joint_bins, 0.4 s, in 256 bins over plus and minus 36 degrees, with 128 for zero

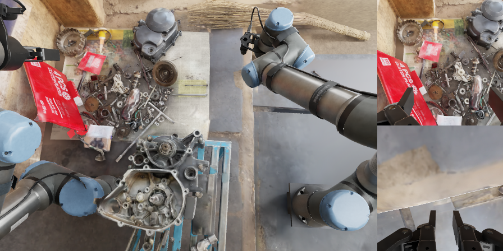R joints -57 -115 -105 -50 90 -43, 558 -195 42, 0 0 -100, 97 -25 0, 22. L joints 73 -127 112 -102 -80 -16, 367 469 427, 48 2 -88, 1 -100 -1, 87. Camera 44 44 989, 25 4 -97, 5 -100 -3

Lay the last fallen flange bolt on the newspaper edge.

119 131 123 130 128 127 64 128 128 128 128 128 128 254
